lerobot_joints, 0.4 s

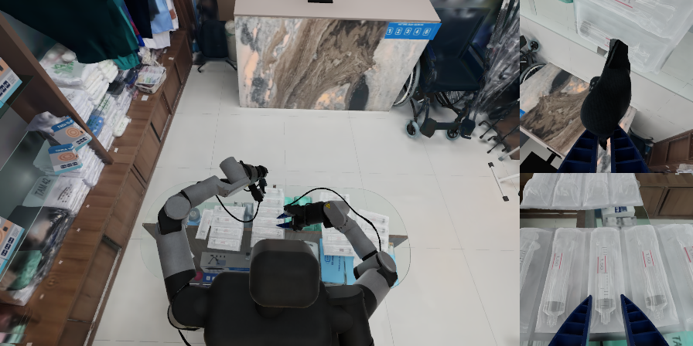R joints -39 -45 30 -84 84 -67 21, 406 -62 16, 4 77 -64, 100 -5 0, 29. L joints -96 46 -87 -73 -93 -42 17, 588 34 122, 48 -33 -81, -20 86 -47, 10. Camera -83 31 1227, 53 0 -85, 3 -100 1
{"right_j1.pos": -39.2, "right_j2.pos": -44.6, "right_j3.pos": 29.7, "right_j4.pos": -83.7, "right_j5.pos": 84.0, "right_j6.pos": -67.0, "right_j7.pos": 21.4, "right_grip.pos": 28, "left_j1.pos": -96.2, "left_j2.pos": 45.8, "left_j3.pos": -86.7, "left_j4.pos": -73.3, "left_j5.pos": -93.4, "left_j6.pos": -42.4, "left_j7.pos": 16.8, "left_grip.pos": 10}

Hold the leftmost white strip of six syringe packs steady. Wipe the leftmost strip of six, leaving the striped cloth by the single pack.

{"right_j1.pos": -39.2, "right_j2.pos": -44.6, "right_j3.pos": 29.6, "right_j4.pos": -83.7, "right_j5.pos": 84.0, "right_j6.pos": -67.1, "right_j7.pos": 21.4, "right_grip.pos": 41, "left_j1.pos": -94.5, "left_j2.pos": 54.2, "left_j3.pos": -84.6, "left_j4.pos": -83.9, "left_j5.pos": -99.9, "left_j6.pos": -48.3, "left_j7.pos": 1.9, "left_grip.pos": 0}
